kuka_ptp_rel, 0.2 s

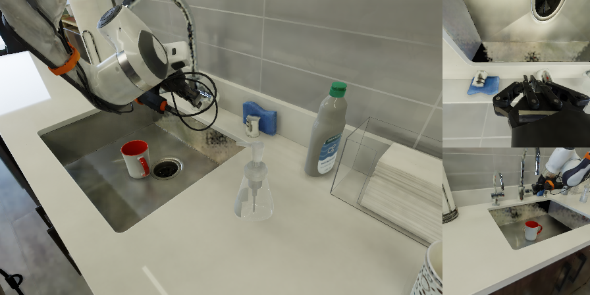R joints 1 26 1 -116 -52 176 57, 714 74 73, 57 -4 -82, 7 100 0, 10. Camera 221 -470 463, 58 53 -61, 65 -76 -4

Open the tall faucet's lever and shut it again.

PTP_REL {A1 -1.06, A2 -0.42, A3 1.39, A4 0.35, A5 1.84, A6 -0.92, A7 -2.00}
GRIP(0.0)
